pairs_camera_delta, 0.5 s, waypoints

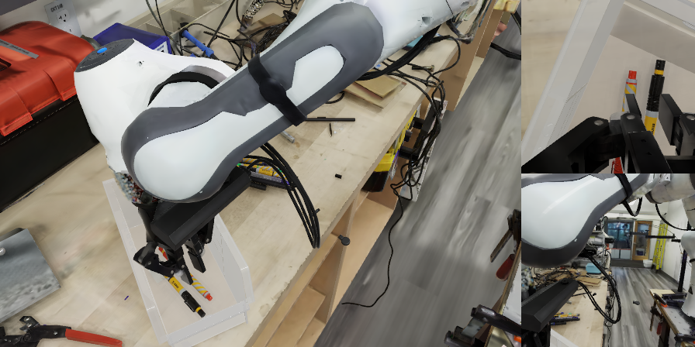R -103 145 672, 18 79 58, -64 55 -54, 22. Camera 652, 0 -70 -71

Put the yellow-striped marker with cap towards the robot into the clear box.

position x=+2 y=-80 z=-82 rotation rx=-0.2 ry=+0.1 rz=-0.3 grip=+52
